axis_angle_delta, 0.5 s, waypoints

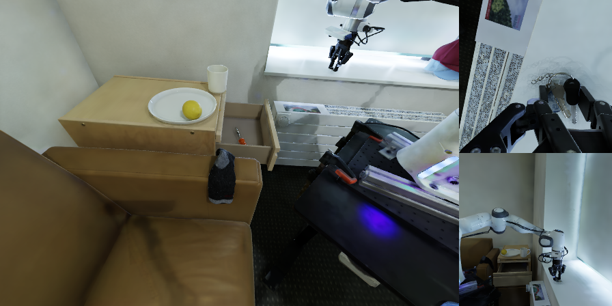R 476 -520 102, -1 -1 -100, 89 -46 0, 39. Camera 155 574 423, 48 -50 -72, -68 -73 6

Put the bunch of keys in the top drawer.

position: -0.3 0.2 5.3; rotation: 0.97 0.00 -0.26 0.8; gripper: 0.0
